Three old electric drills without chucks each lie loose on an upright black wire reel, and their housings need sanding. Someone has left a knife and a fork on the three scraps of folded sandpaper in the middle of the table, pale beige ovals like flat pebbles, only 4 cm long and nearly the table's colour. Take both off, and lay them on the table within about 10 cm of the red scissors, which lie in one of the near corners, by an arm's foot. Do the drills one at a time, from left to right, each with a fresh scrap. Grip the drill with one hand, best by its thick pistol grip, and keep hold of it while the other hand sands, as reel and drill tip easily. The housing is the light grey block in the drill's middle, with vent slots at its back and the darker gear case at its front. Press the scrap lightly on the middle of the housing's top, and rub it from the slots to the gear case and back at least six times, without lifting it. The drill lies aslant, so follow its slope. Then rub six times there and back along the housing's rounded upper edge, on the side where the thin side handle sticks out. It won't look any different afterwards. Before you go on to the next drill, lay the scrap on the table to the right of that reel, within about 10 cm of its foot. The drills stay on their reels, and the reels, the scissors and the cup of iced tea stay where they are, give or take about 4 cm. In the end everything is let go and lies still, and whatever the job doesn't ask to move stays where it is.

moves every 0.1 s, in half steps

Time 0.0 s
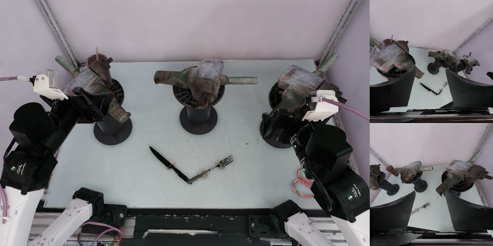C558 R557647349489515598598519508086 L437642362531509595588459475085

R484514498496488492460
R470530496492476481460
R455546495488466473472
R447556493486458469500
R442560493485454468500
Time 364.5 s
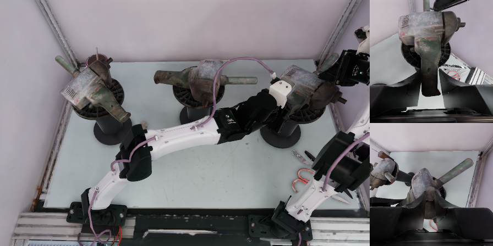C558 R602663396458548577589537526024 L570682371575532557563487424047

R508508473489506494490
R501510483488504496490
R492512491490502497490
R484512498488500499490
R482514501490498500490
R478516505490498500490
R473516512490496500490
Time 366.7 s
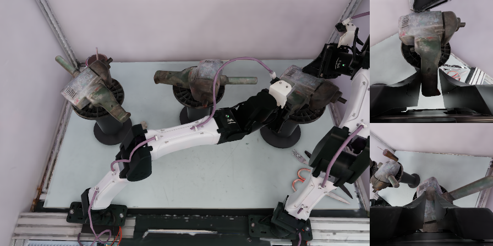C558 R592664404451546574586538534024 L570682371575532557563487424047

R476524530492496504490
R476524527492496504490
R486522517493498502490
R496520505492500501490
R505518497490502500490
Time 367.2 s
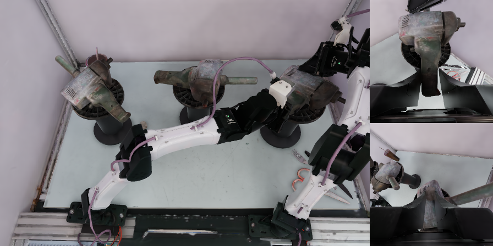C558 R590665406449545573585539535024 L570682371575532557563487424047

R510518490491504498490
R515516484491504498490
R518516481491506498490
R523516475490506497490
R524514470490508497490
R523512467488508496490
R520512465488508496490
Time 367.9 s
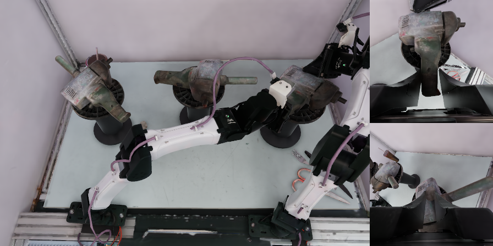C558 R593665405451545574586540533024 L570682371575532557563487424047

R521512463489508494490
R518512464489506494490
R518510464489506494490
R518512464487508494490
R518510464487508494490
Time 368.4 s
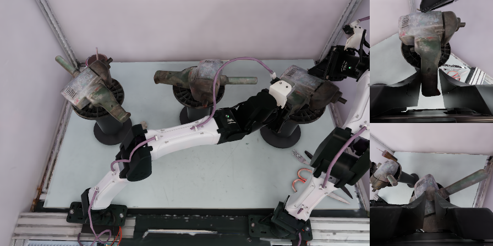C558 R596664402453546575587539531024 L570682371575532557563487424047

R521510461487508494490
R524508460488510493490
R524508460488510493490
R521506461488510493490
R520508462487508494490
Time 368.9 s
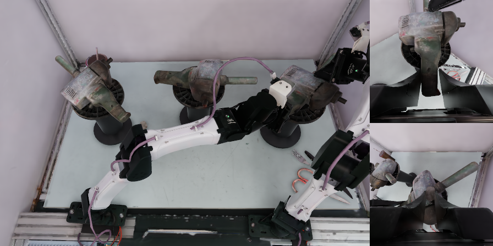C558 R600663398456547577589538527024 L570682371575532557563487424047

R518508464488508496490
R520508462487508494490
R523506462488508493490
R523506462488508493490
R511508473489506494490
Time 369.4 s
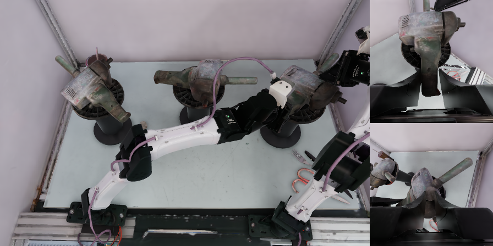C558 R603663395458548577589537526024 L570682371575532557563487424047

R501508483489504494490
R492510491490502497490
R485512496490500497490
R482514501488500499490
R478514505490498500490
R473516512490496500490
R469516516492494501490
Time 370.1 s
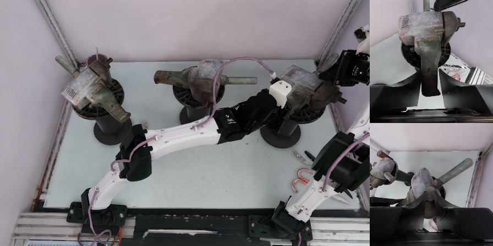C558 R602663396458548577590536526024 L570682371575532557563487424047

R469516516490494503490
R472518519492496504490
R477520520492496504490
R480522522492496504490
R482522526492496504490
